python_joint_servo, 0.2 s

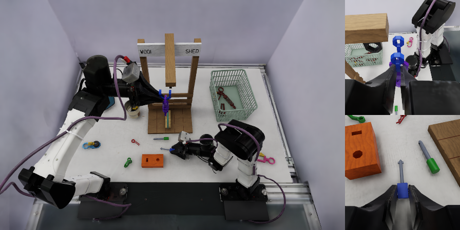R joints 43 112 16 79 -32 -9, 197 1 20, 23 94 -25, 97 -23 0, 17. L joints -22 71 79 -15 70 8, 222 50 417, -3 -100 -4, -100 3 -1, 6. Camera -165 14 956, 51 -1 -86, 0 -100 1
right.servo_j([0.759, 1.949, 0.274, 1.371, -0.551, -0.163])
right.gripper.move(0.017)
left.servo_j([-0.381, 1.246, 1.385, -0.267, 1.221, 0.132])
left.gripper.move(0.006)

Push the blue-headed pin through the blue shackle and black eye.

right.servo_j([0.747, 1.787, 0.285, 1.154, -0.581, -0.223])
right.gripper.move(0.000)
left.servo_j([-0.424, 1.281, 1.365, -0.180, 1.207, 0.085])
left.gripper.move(0.000)
